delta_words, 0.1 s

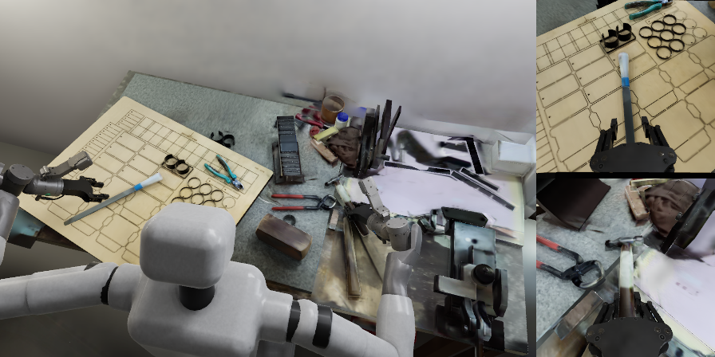R 276 1190 657, -33 64 70, 91 0 42, 25. L -516 1099 663, 57 75 35, 52 0 -85, 43. Camera 1194, 0 84 54, 100 0 0

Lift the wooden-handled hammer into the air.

R up 16 tipaway 0 close 25 L right 0 tipaway 0 open 1
